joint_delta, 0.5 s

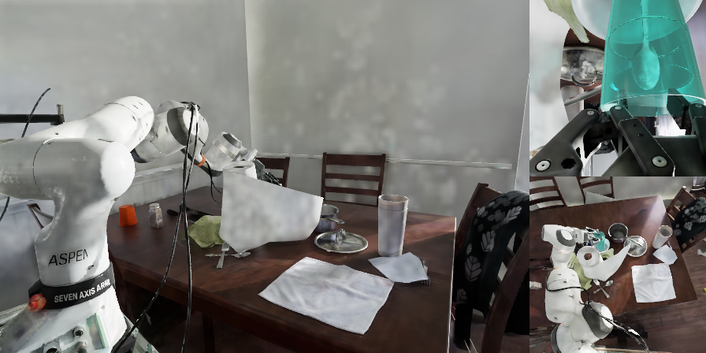R joints 37 70 -21 -45 -32 110 104, 793 212 162, 37 -67 -65, 87 49 -1, 40. Camera -118 -631 478, 68 70 -20, 71 -70 -3

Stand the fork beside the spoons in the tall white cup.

R520427503443496491481499
